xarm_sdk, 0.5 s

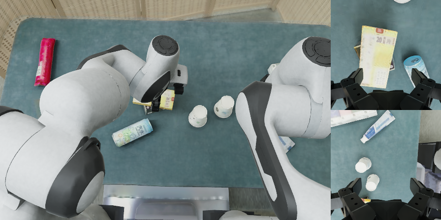R 329 -257 327, 0 1 -100, -100 1 0, 85. L 440 51 122, -4 12 -99, -100 -4 3, 85. Camera 51 -1 1100, 33 1 -94, 5 -100 1
right.set_servo_cartesian([329.1, -257.0, 326.9, -179.7, 0.8, -90.5])
right.set_gripper_position(849)
left.set_servo_cartesian([440.2, 51.2, 121.8, 178.0, 6.7, -88.2])
left.set_gripper_position(849)

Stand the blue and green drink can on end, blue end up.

left.set_servo_cartesian([380.4, 68.6, 119.4, 179.5, 24.3, -68.5])
left.set_gripper_position(850)
